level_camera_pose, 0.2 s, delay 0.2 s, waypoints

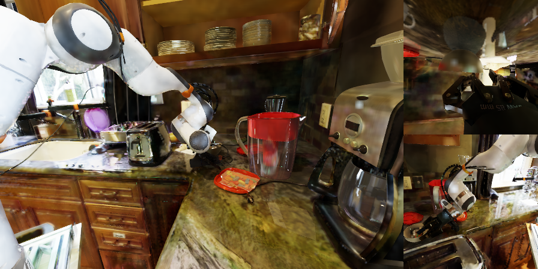R -23 318 861, -1 42 91, -100 8 -5, 43. Camera 373, -2 28 96, 100 6 0
R494579465499542591400508495043

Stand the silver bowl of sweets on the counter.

R494579466499542591400508495042
